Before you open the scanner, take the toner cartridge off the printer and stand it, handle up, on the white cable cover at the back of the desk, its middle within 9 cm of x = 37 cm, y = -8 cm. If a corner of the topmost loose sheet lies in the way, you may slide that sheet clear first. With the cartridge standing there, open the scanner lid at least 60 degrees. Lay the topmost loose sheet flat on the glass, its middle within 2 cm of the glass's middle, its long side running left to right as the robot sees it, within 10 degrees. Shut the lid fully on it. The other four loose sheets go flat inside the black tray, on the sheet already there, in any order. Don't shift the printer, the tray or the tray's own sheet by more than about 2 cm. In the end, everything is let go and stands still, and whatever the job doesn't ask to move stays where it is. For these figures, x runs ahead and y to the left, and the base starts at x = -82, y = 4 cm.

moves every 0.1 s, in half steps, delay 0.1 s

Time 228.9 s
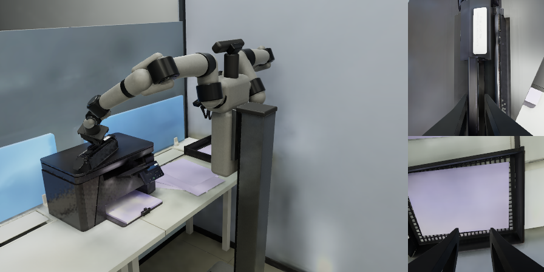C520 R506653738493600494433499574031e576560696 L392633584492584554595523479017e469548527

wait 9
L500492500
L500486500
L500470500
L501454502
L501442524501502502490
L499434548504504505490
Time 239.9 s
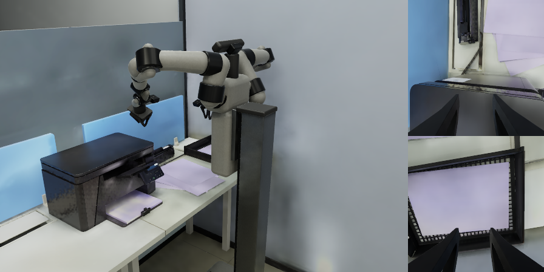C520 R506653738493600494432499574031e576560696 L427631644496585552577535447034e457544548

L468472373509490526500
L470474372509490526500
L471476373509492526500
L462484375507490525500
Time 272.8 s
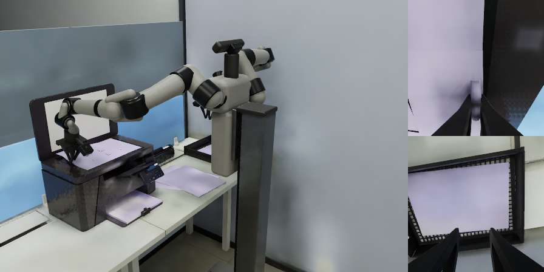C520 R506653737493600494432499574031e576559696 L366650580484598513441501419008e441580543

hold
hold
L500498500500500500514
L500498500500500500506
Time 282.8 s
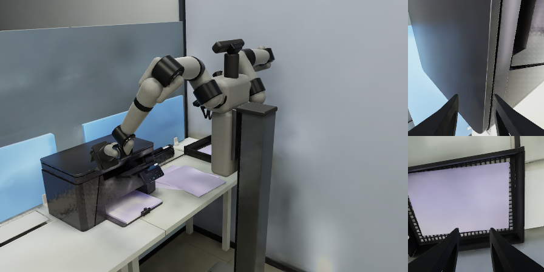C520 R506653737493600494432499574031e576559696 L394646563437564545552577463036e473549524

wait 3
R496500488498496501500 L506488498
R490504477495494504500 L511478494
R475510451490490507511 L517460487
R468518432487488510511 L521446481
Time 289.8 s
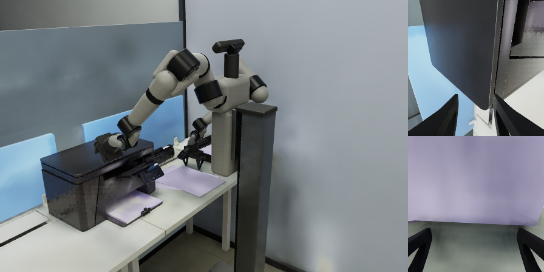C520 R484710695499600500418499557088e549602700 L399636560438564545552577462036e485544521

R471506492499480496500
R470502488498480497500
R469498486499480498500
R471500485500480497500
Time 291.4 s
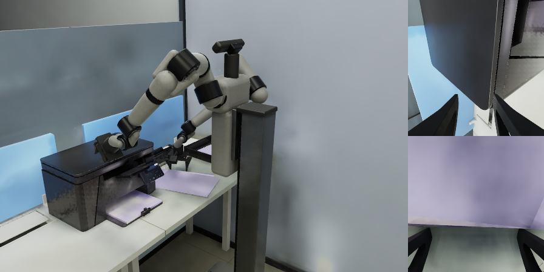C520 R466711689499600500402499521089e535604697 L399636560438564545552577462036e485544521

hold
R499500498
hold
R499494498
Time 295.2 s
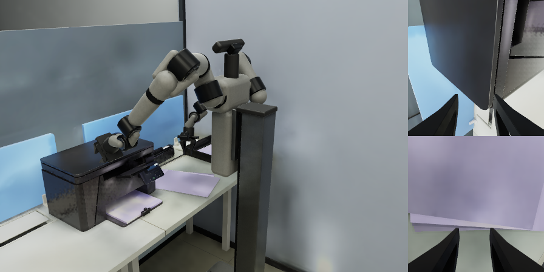C520 R479681670495595470402501520031e555583703 L399636560438564545552577462036e485544521

R498496497
hold
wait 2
R505504486500494500500
R510510474501488502500
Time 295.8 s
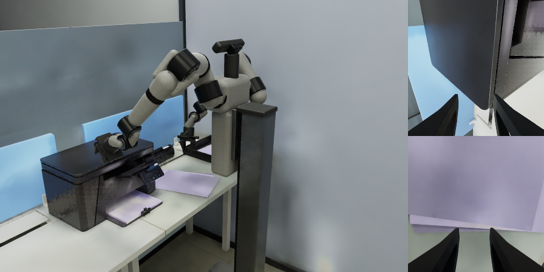C520 R479681670494595470402500520031e554583703 L399636560438564545552577462036e485544521

R522524443503474500500
R526534419503464500500
R530540398501456502500
R534542396503456500500
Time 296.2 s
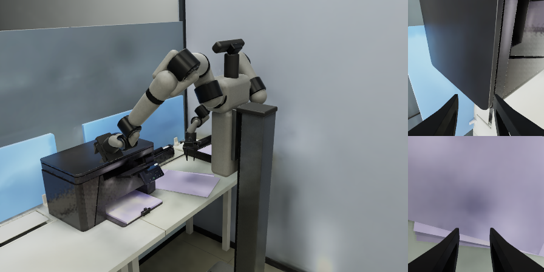C520 R484686660499596472400500502031e552586702 L399636560438564545552577462036e485544521

R537544394503456500500
R535542395503456500500
R534544400504456499500
R535546405506456498500
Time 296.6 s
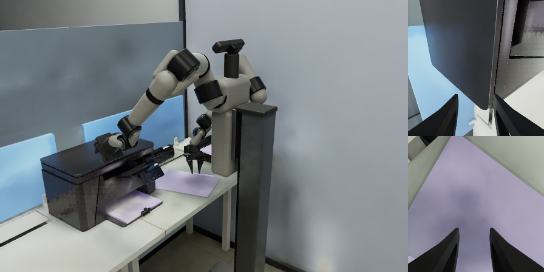C520 R491694639506596474404498471031e544594700 L399636560438564545552577462036e485544521

R533540412504466499500
R532532417503474500500
R530526437502486499500
R529524445
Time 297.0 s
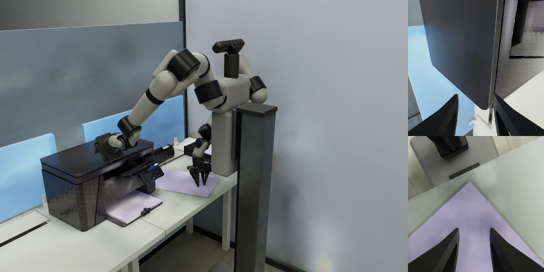C520 R498702622511597478413498451031e536603695 L399636560438564545552577462036e485544521

R525520453
R529520452
R520514464
R513510475
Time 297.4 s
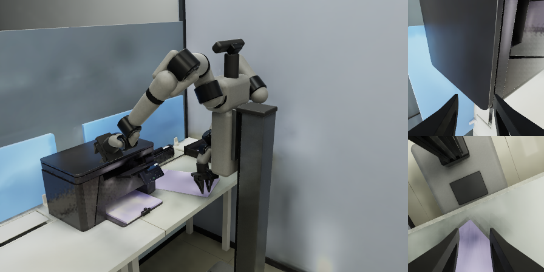C520 R503705613512597478413499450031e534610692 L399636560438564545552577462036e485544521

R504504489
R501502494
hold
hold
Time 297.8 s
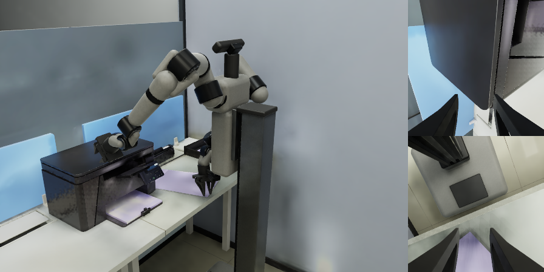C520 R504706611512597477413499450031e534612691 L399636560438564545552577462036e485544521

R502508503
R505512506504498499500
R505516506
R507516502
R504512499
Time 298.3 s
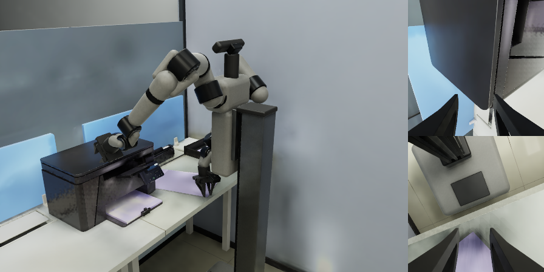C520 R505709613512597480414500450031e534612690 L399636560438564545552577462036e485544521

R502508496
R501504494
R499500496
R498498494
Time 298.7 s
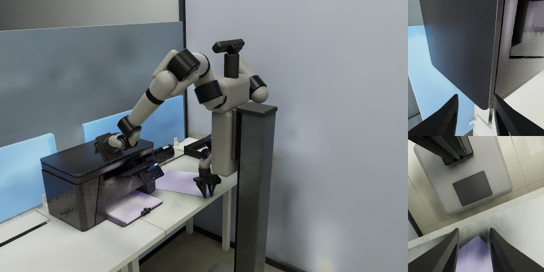C520 R505710613513597480414501450031e534613690 L399636560438564545552577462036e485544521

R498498494
R496498495
R496498495
R498498497
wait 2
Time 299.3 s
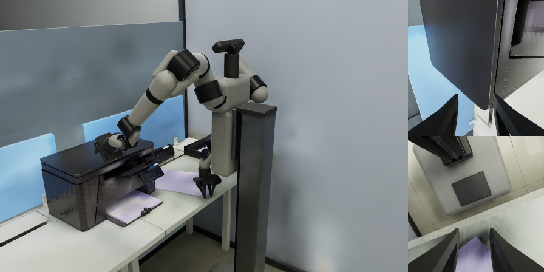C520 R505710613513597480414501449031e534613690 L399636560438564545552577462036e485544521

hold
hold
R500502500
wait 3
R502510496
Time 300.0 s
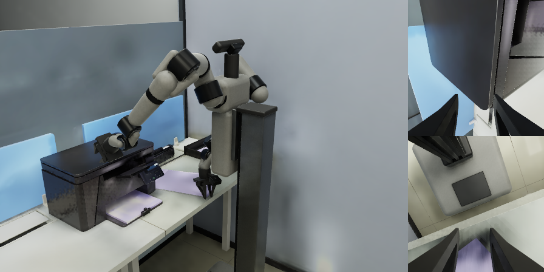C520 R505711613513597480414501449031e534614690 L399636560438564545552577462036e485544521

R502514496
R502508499
R501498504
R502492516
R499486528
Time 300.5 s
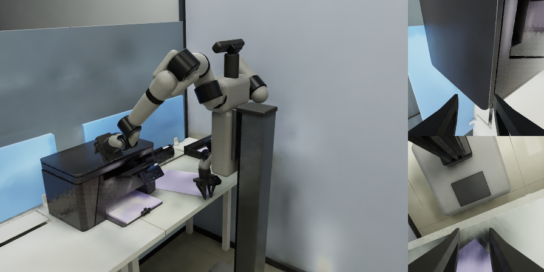C520 R505711613512597479414500449030e534613690 L399636560438564545552577462036e485543521

R495490542
R490498543
R493504540
R497504535
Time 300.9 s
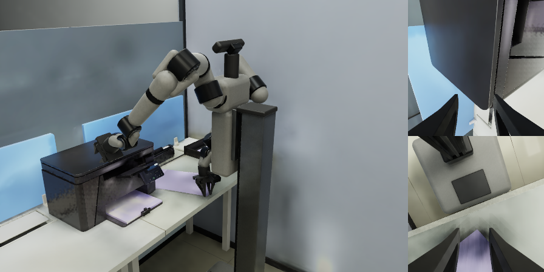C520 R505710617512597479415499448030e535610692 L399636560438564545552577462036e485543521

R497504532
R495504526
R495504524
R496506528
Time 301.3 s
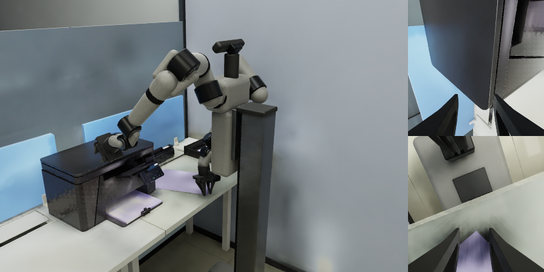C520 R504711620512597478415499448030e536609693 L399636560438564545552577462036e485543521

R496506531506504501500
R495504536506504501500
R495502542507504500500
R495502542507504500500
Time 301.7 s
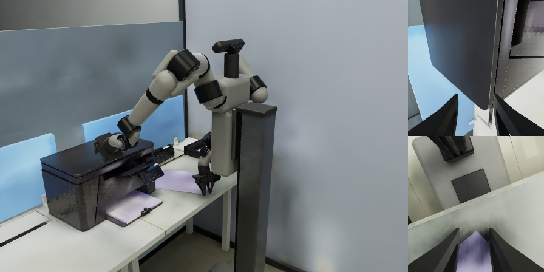C520 R504711621512597477415498447030e536608693 L399636560438564545552577462036e485543521

R496502534506504498500
R498506524504504499500
R498506524504504499500
R498504524506504498500
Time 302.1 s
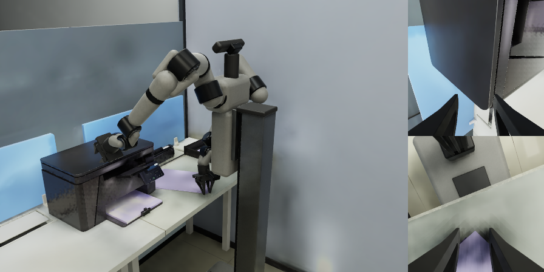C520 R504711623512597478415499447030e537607694 L399636560438564545552577462036e485543521

R500500500500500500500
hold
hold
R499500506
R499500506
R501500504
R501500504
R499500506
R499500506
R501500504
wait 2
R500494503
R500486503
R490468507
R482456519
R460452543
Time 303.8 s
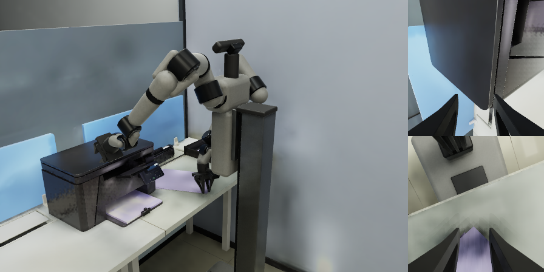C520 R503708624511597477415497447030e536605695 L399636560438564545552577462036e485543521

R434452566
R412456583502512499500
R413464587500522497500
R412472593499532496500
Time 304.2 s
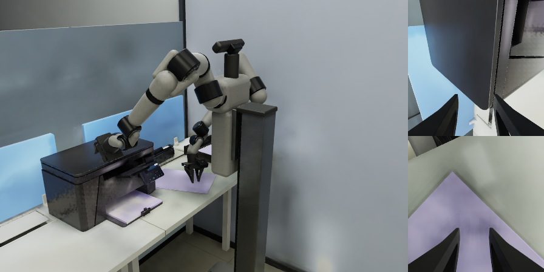C520 R488700635509597476412496452030e536598697 L399636560438564545552577462036e485543521

R408472591499540496500
R404472589498544497505
R408474584496544495505
R407476582495544494505
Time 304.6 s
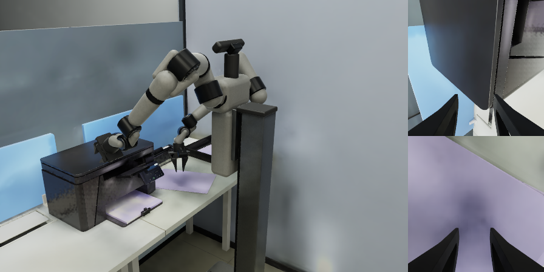C520 R468695654503596473402496478033e534596698 L399636560438564545552577462036e485543521

R408478574494542495500
R407476566492540496500
R409478565494540495500
R433482544495530496500
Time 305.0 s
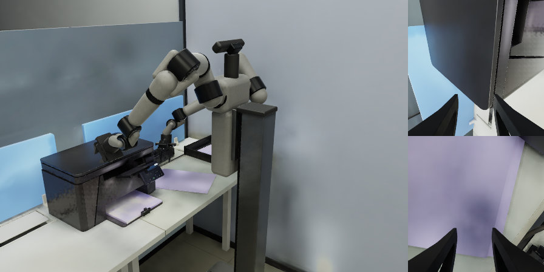C520 R448691672495595471400498510036e529598697 L399636560438564545552577462036e485543521

R455486520495518496500
R484494499495506496500
R495498491
R503498490
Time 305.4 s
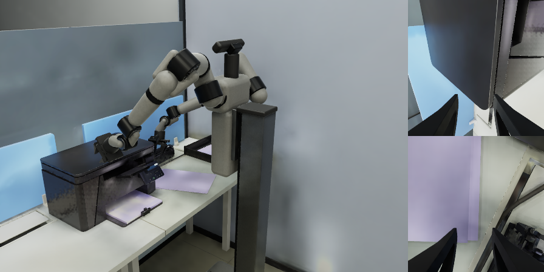C520 R439689678492595470402498521036e525600695 L399636560438564545552577462036e485543521

R504496492
R502496493
R502496493
R504496495
R502496496
hold
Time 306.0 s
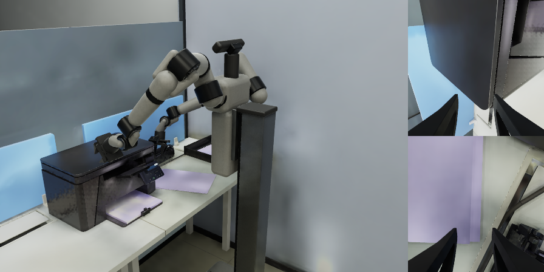C520 R440689678493595469402499521036e525600695 L399636560438564545552577462036e485543521

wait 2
R498506497506502498500
R498514494512502496500
R496532485526500495505
R494546479537498492505
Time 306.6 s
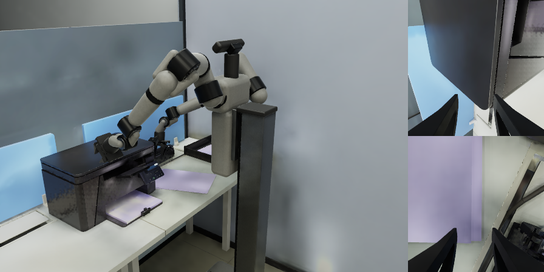C520 R440691678495597475403502524037e523601694 L399636560438564545552577462036e485543521

R487550477536498495500
R481548482533500497500
R490550490522500499500
R496552488510498500500
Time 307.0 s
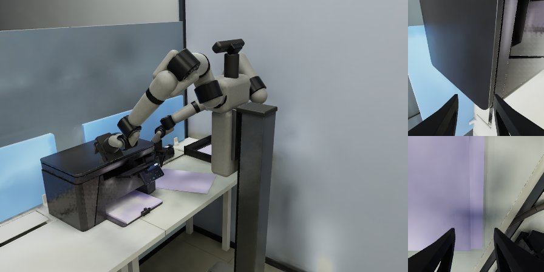C520 R439701674500600497403501525040e515604688 L399636560438564545552577462036e485543521

R496536498
R497524500
R493508498
R493502498
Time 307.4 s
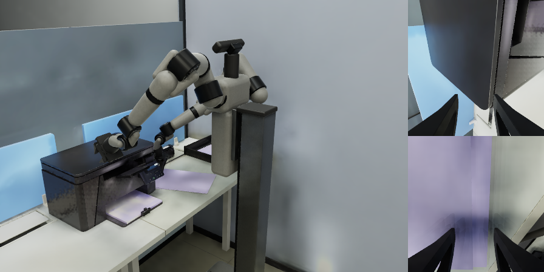C520 R440708673502600499403502526040e513608684 L399636560438564545552577462036e485543521

R492498499
R493498500
R497498500
hold
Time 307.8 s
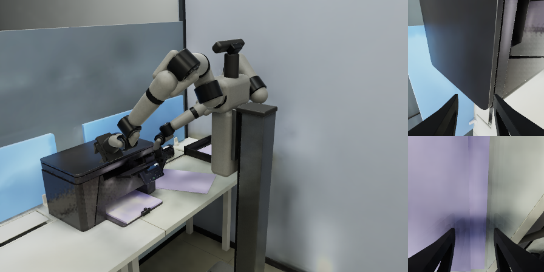C520 R439708673501600500403501525040e513608684 L399636560438564545552577462036e485543521

hold
hold
R498506501
R498514504
R498520501
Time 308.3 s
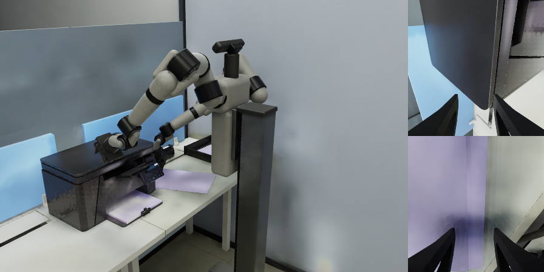C520 R439709674500600501403500524040e512609684 L399636560438564545552577462036e485543521

R498516497
R498508497
R502506496
R502504496497500500488
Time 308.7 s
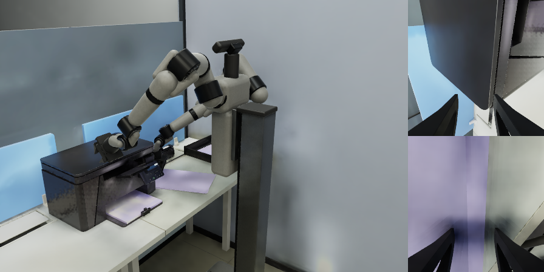C520 R438711674500600501403500524041e512610682 L399636560438564545552577462036e485543521

R502504496497500500488
R503504498499500498492
R506506498
R506504498
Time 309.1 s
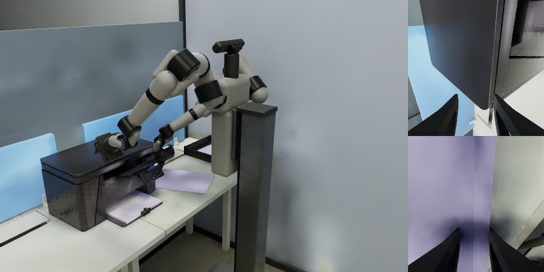C520 R438711674500600500403500523029e511610682 L399636560438564545552577462036e485543521

R504504499
R504504499500502500487
R506504498500502500487
R506504498499502498491
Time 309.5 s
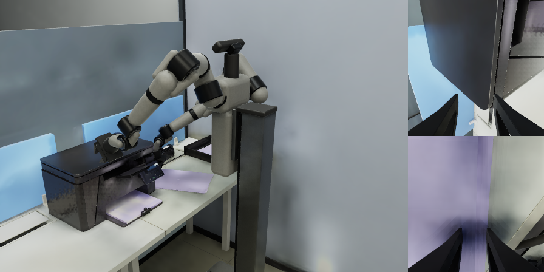C520 R437711674499600500403499523020e511610682 L399636560438564545552577462036e485543521

R510504497
R508502497
R506502498
R505502496499500498490
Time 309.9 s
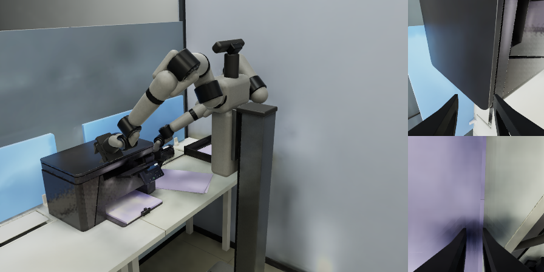C520 R437711674499600500403499524016e511610682 L399636560438564545552577462036e485543521

R506502498499500498490
R504502499499500498492
hold
hold
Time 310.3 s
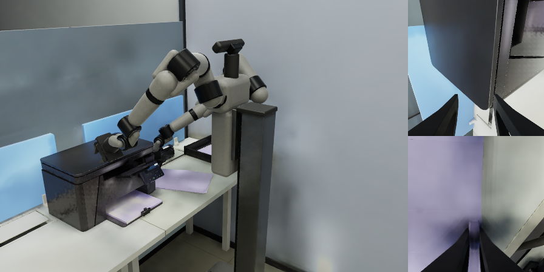C520 R438711674500600500403500524009e511610682 L399636560438564545552577462036e485543521

hold
hold
R503500500500500500490
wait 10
R503496500
R505492504
R511476511
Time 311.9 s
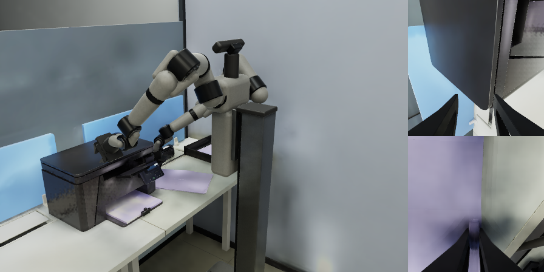C520 R438711674500600500403500524009e512610683 L399636560438564545552577462036e485543521

R515462516
R517430522
R518402527
R524378522
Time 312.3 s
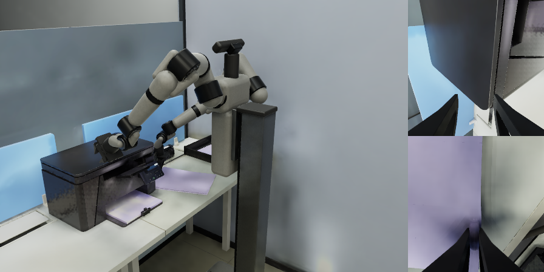C520 R442704673501600498403501524008e516605688 L399636560438564545552577462036e485543521

R530368520
R533364520
R532362518
R540366525506508501492
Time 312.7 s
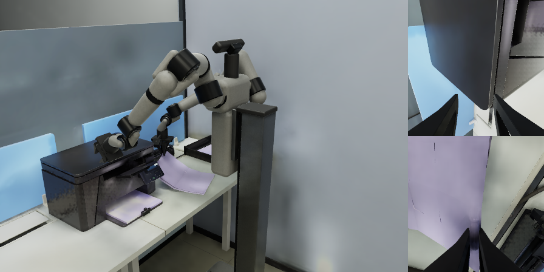C520 R448680673500600498403501523008e524590696 L399636560438564545552577462036e485543521

R544370531504512499492
R552374541503518500492
R553376550504524502492
R554376557505528504492
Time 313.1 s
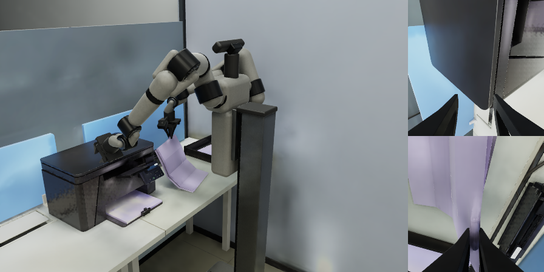C520 R459657677502600498405502532008e536574700 L399636560438564545552577462036e485543521

R557378557504530502492
R558378556504530502492
R559378553504530502492
R565390551504526502492
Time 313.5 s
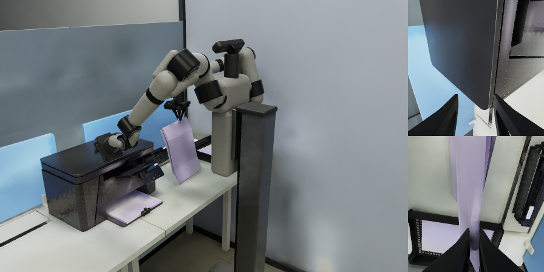C520 R471636686501600499413502550008e551560700 L399636560438564545552577462036e485543521

R569402553504522502492
R581430553501516502492
R590448552502510503492
R603470555501506502492
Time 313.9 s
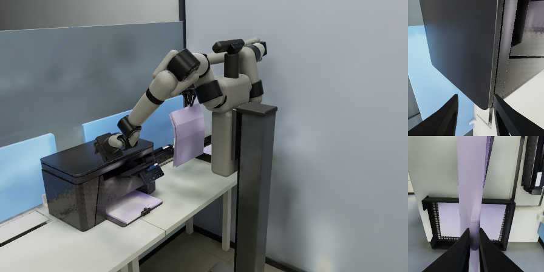C520 R485622696501600499421501561008e569549693 L399636560438564545552577462036e485543521

R607480554
R611488556
R610486554
R609484557
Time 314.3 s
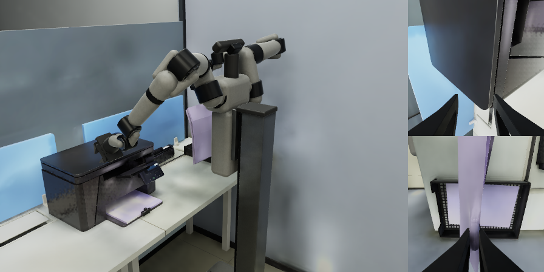C520 R506620706501600498421502561008e588545681 L399636560438564545552577462036e485543521

R611486556
R611486559
R610488554
R608488556
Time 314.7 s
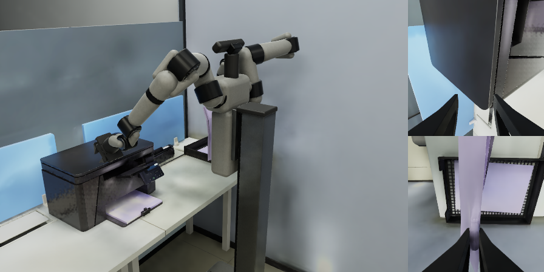C520 R527620716501600498421502561008e599543668 L399636560438564545552577462036e485543521

R609488557
R598490548
R587494541
R558496526
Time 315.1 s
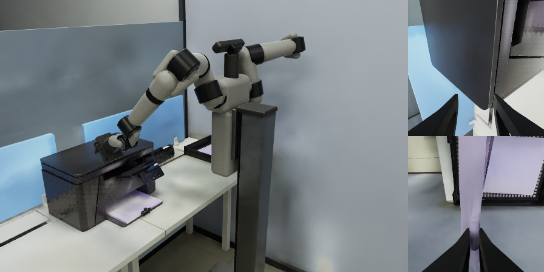C520 R548619726501600498421502562008e603542660 L399636560438564545552577462036e485543521

R536494520
R513492510
R501494504
R498492504
